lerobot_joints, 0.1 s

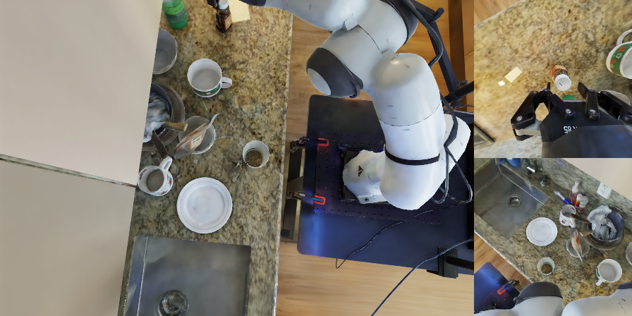R joints -34 47 -15 -68 13 114 -30, 549 -524 322, 1 0 -100, 36 93 0, 70. Camera 431 149 1181, 1 -16 -99, -99 -10 0
{"j1.pos": -33.8, "j2.pos": 47.0, "j3.pos": -15.4, "j4.pos": -67.6, "j5.pos": 12.6, "j6.pos": 113.7, "j7.pos": -29.9, "grip.pos": 79}

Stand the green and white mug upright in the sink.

{"j1.pos": -29.6, "j2.pos": 35.4, "j3.pos": -15.6, "j4.pos": -83.6, "j5.pos": 13.0, "j6.pos": 121.5, "j7.pos": -25.1, "grip.pos": 80}
